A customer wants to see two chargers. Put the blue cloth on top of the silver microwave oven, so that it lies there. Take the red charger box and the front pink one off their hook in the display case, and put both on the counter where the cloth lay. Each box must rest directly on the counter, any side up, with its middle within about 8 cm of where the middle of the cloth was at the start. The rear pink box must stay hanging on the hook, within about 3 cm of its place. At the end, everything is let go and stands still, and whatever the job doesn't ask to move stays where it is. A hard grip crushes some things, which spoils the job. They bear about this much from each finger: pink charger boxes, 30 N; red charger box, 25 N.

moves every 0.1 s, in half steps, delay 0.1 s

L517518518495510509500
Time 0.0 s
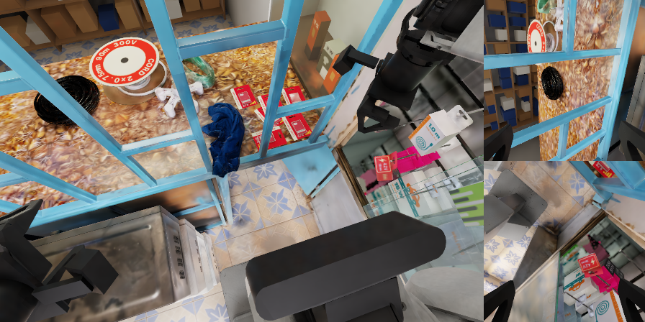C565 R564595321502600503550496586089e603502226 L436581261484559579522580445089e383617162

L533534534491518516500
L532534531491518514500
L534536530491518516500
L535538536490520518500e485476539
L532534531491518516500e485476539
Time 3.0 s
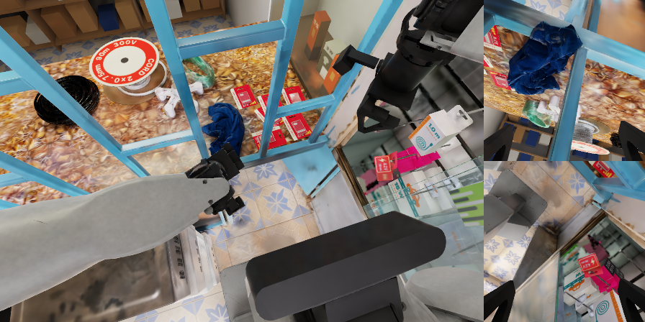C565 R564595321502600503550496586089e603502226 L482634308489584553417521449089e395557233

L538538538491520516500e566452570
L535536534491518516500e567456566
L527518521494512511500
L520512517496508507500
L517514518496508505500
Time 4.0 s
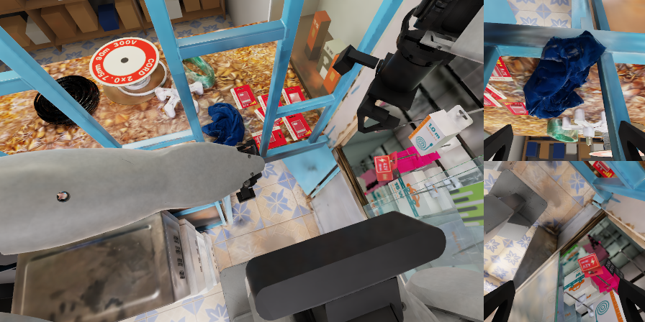C565 R564595321502600503550496586089e603502226 L491644318484586548406502465089e415543252

L513508511499506504500e532478512
L513510511497506503500e536476514
L508502507
L508494507
L505496504
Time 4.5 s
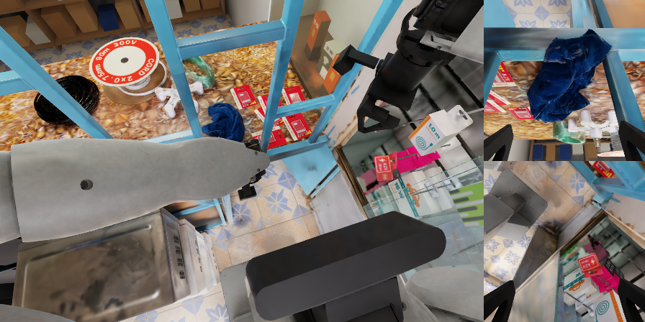C565 R564595321502600503550496586089e603502226 L493647320483587547405498469089e420540254

L505496504
L506496502
L503496503
L503498503
hold
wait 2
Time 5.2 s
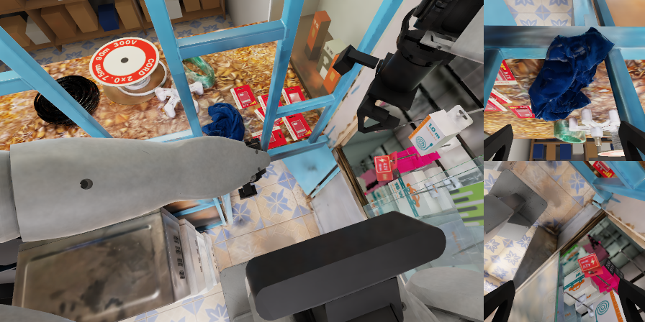C565 R564595321502600503550496586089e603502226 L493646321483587547405499469089e421540255

hold
L498520520497510503500
L493540542493520508500
L491542541493516510500
L493548535491516510500e537498535
L497550543491524510500e545494536
L493536540494518511500
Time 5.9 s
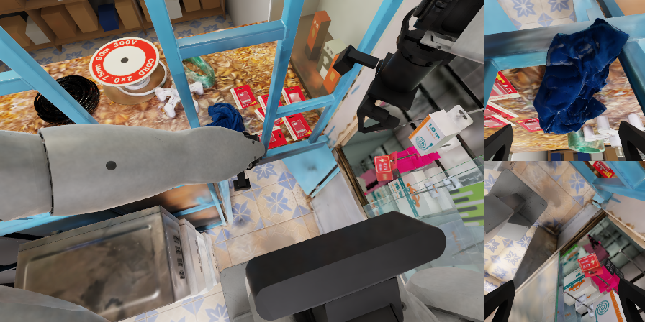C565 R564595321502600503550496586089e603502226 L492656331486589544401492486089e425542261

L494538538495516509495
L495554536493518508495
L492542525496510507500e543496529
L495544515497506503500e548490526
L499538516499506504500
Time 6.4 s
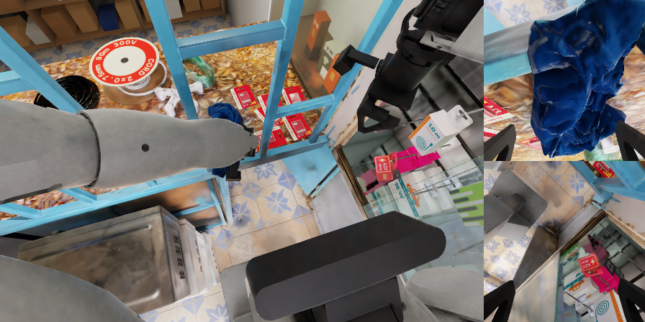C565 R564595321502600503550496586089e603502226 L489666337486590541401486496084e432543269

L500528519501504504500
L495532509e531500521
L492534504e536494518
L496528507
L499518508
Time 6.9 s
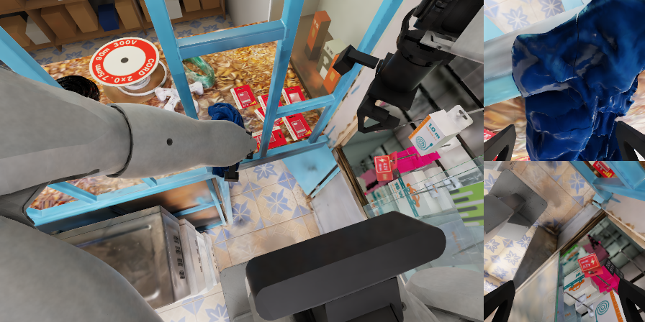C565 R564595321502600503550496586089e603502226 L489673341485590541401484498084e440543273

L498516508e530490510
L499518502e539486508
L499516497
L503510499
L500512500
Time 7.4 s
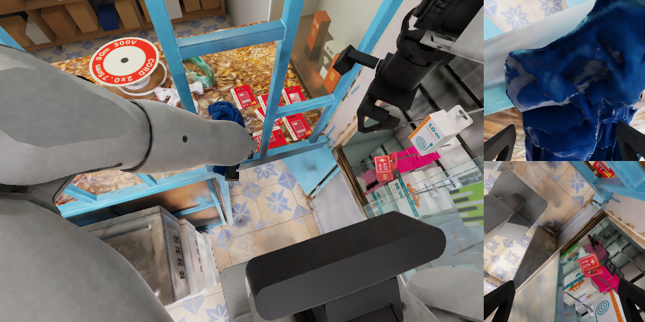C565 R564595321502600503550496586089e603502226 L489676342485590542401484498084e446541275

L499514497e534488507
L499516497e540486507
L499510496
L501506496
L499506496
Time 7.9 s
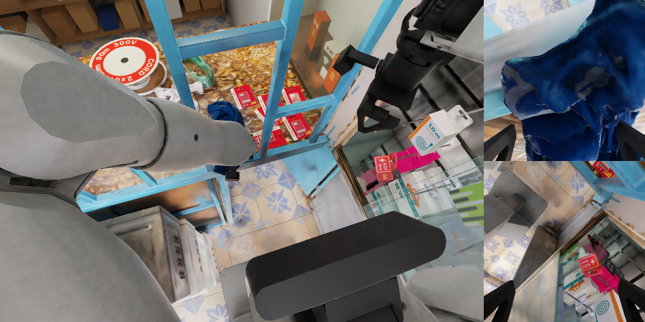C565 R564595321502600503550496586089e603502226 L489677343485589543401484498084e451540276

L499504496
L499504496
L499504497
L499504497
L499504497
L499502497
L499502497
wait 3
L499502497500500500460
L501502498500500500460
L504500499501502498460
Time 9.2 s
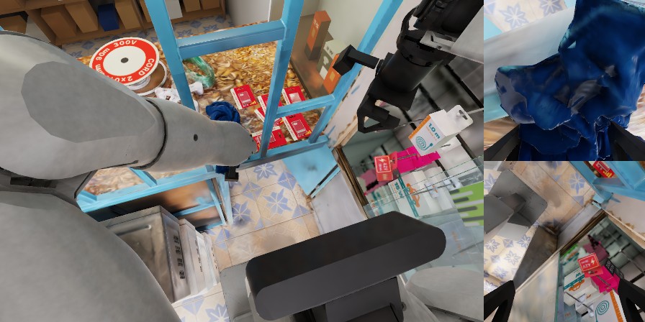C565 R564595321502600503550496586089e603502226 L487677343483589543402483497053e450540276

L511500497499502496460
L511502497499502496460
L511502497499502497460
L511502497499502497460
L511502497499502497460
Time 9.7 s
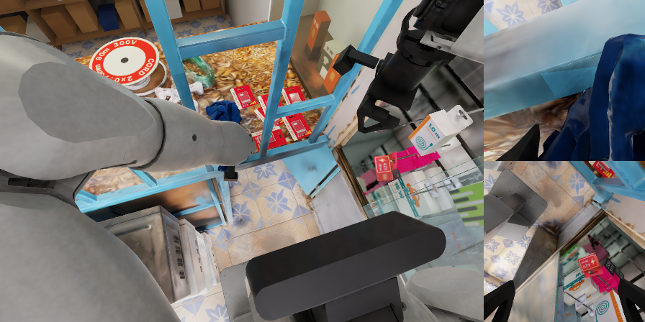C565 R564595321502600503550496586089e603502226 L487677343483589543401483497044e450539274

L511502497
L511502497
L511502497
L511502497
L511502497
L511502497
L509502497
L511502497
L521466488499504496490
L530430478497506495490
L533418456494504494490
L526412458497500495490
L520434450495496496490
L520456444491496495490
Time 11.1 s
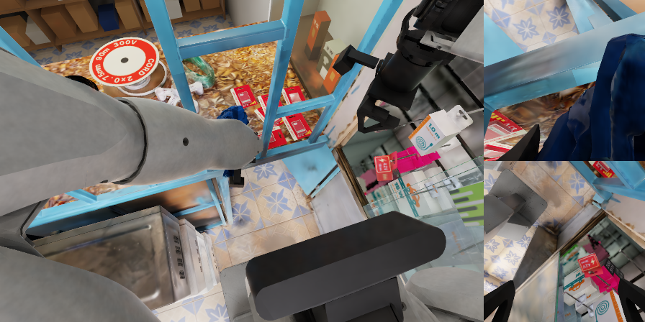C565 R564595321502600503550496586089e603502226 L494665329489594533401489498044e448531266

L520464444491498495490
L510472470
L508470469499500497490e473490472
L510468457495500496490e469490467
L513468441492498493490
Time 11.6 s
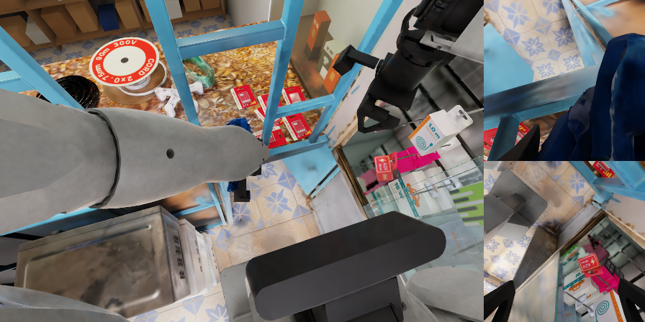C565 R564595321502600503550496586089e603502226 L498661315493597523400493498044e444527258

L502468442494502498490
L498468442496506499490
L494470446494506498490e460490454
L486472447496506499490e451496451
L479474447499508497490
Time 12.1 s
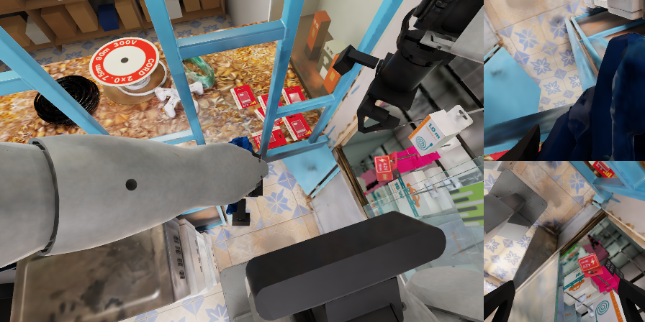C565 R564595321502600503550496586089e603502226 L498657297497599514400496501043e436524248

L474476443498510499490
L468478450500512500490
L463482452502514501490
L459482451502516501490
L477484474504510501490e456512454
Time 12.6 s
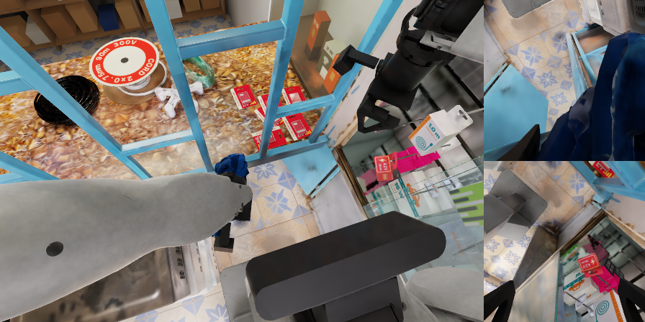C565 R564595321502600503550496586089e603502226 L490655280498600508401497513043e424525235

L473486481506508500490e450518452
L460492474506510500490
L450494461504512501490
L449494469506512500490
L442496477508510501490
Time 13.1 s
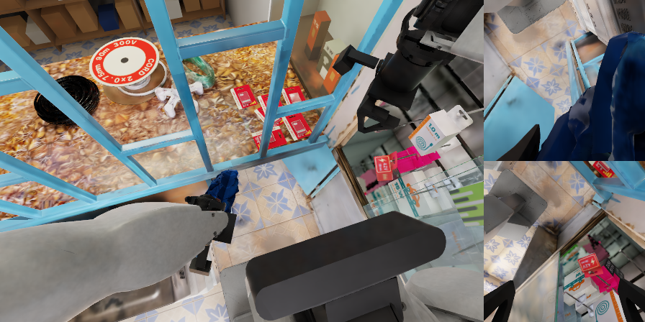C565 R564595321502600503550496586089e603502226 L480655270499600507403497522043e410532220

L444500480509508499490e419568407
L444500486511508499490e420580403
L435506492513508500490e423590393
L425510491513506500490e430598379
L452502499511504499490e459560411
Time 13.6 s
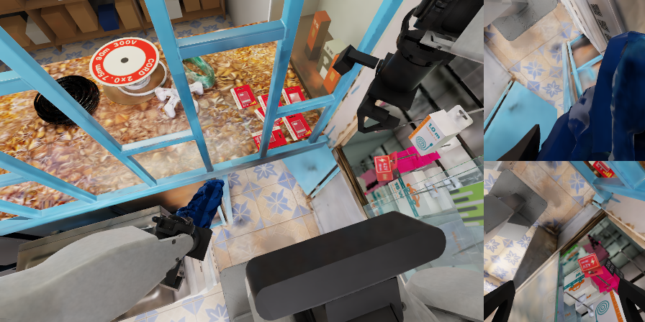C565 R564595321502600503550496586089e603502226 L465659263499600509404497528043e395546201

L449502501513504500490e468562404
L437504499515504500490
L427506498516504501490e487558376
L448500504515504500490e505518411
L432504497516504503490e523496402
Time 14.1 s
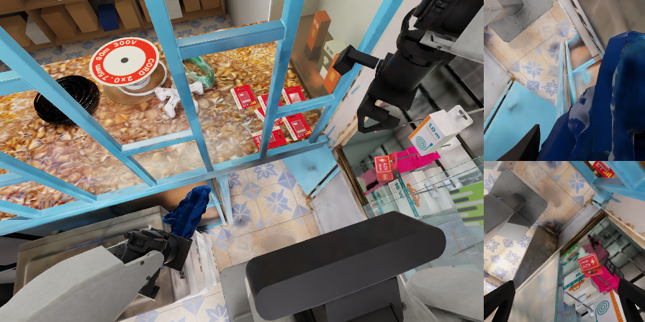C565 R564595321502600503550496586089e603502226 L456662260502599512404498529043e390557183

L419508491515504505490e539478397
L408510487517504506490e557458396
L422502494515504505490e557444428
L415502491517502507490e568432434
L411502490518500510490
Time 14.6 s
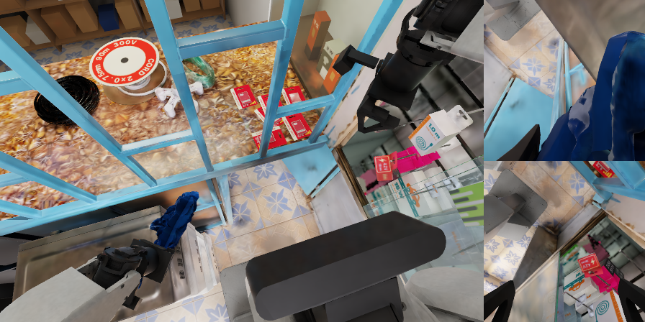C565 R564595321502600503550496586089e603502226 L443667254505598518405498533043e397552167

L416504488517500507490
L448496500511500506490e537468476
L446496497511500506490e536466486
L437506488513500504490
L422514475511498506490
